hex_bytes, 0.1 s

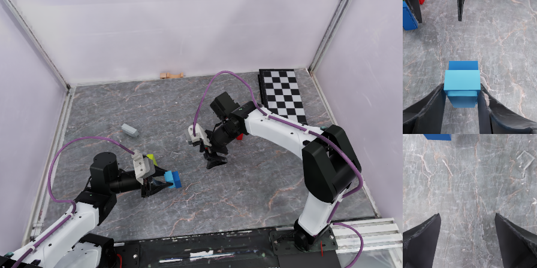R -3 739 368, -69 68 -25, -33 1 94, 63. L -115 720 289, 93 23 29, 29 0 -96, 31. Camera 843, -2 85 53, 100 2 0

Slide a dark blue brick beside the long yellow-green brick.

82278A8347CE91F80A3EE800800800800800800BFF
